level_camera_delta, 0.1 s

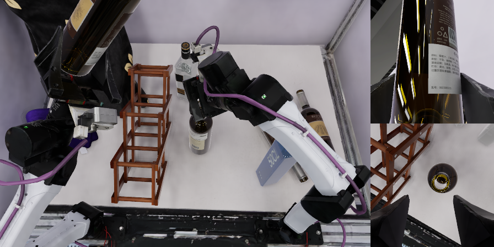R 30 658 389, -39 73 56, 88 12 45, 59. L -187 392 364, 50 -69 53, 67 69 27, 74. Camera 981, -2 89 45, 100 2 0

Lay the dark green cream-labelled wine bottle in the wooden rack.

R514526492494497486499 L492495499502496499459
